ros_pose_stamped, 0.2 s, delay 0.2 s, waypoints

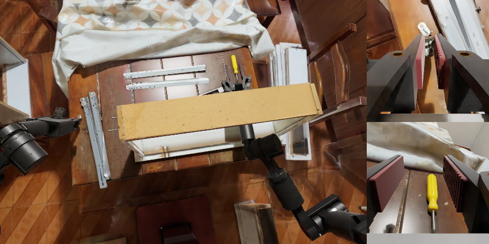R 672 -280 82, 96 -11 -26, -3 -96 26, 44. L 542 339 50, 31 -14 -94, -27 -96 5, 10. Camera 259 60 994, 23 -12 -97, -15 -99 8
right_pose: {position: {x: 0.6720, y: -0.2799, z: 0.0825}, orientation: {x: 0.792, y: 0.066, z: 0.595, w: 0.116}}
right_gripper: {position: 0.0436}
left_pose: {position: {x: 0.5420, y: 0.3391, z: 0.0496}, orientation: {x: 0.976, y: -0.133, z: 0.167, w: 0.047}}
left_gripper: {position: 0.0098}

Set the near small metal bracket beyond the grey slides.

right_pose: {position: {x: 0.6714, y: -0.2802, z: 0.0829}, orientation: {x: 0.792, y: 0.068, z: 0.595, w: 0.118}}
right_gripper: {position: 0.0455}
left_pose: {position: {x: 0.5424, y: 0.3390, z: 0.0489}, orientation: {x: 0.975, y: -0.131, z: 0.170, w: 0.054}}
left_gripper: {position: 0.0000}
